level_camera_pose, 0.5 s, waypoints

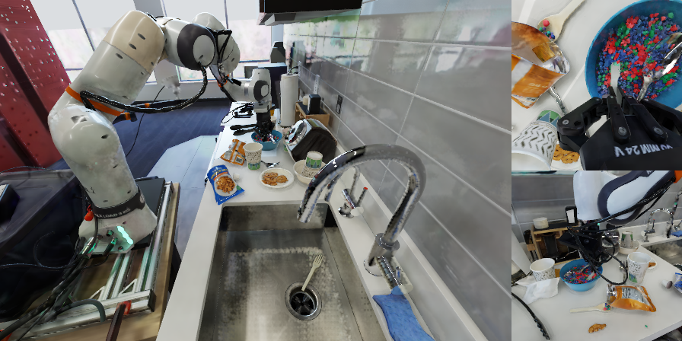R 27 482 1013, 3 100 -4, 82 0 57, 11. Camera 715, -2 55 83, 100 4 0
R507620503503600496582500557011

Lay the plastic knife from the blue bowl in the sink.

R510596481493600502577504564000
